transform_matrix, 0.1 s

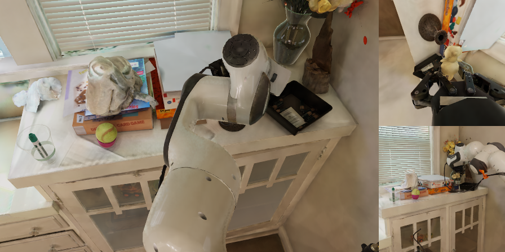R 726 -468 167, 36 -55 -76, 87 -9 48, 57. Camera 236 -7 757, 57 -26 -78, -42 -91 0
matrix: 0.335 0.871 0.359 0.726 0.831 -0.094 -0.548 -0.468 -0.443 0.482 -0.756 0.167; gripper: 0.057

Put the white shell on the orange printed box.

matrix: 0.313 0.889 0.335 0.722 0.855 -0.110 -0.507 -0.424 -0.414 0.445 -0.794 0.175; gripper: 0.017
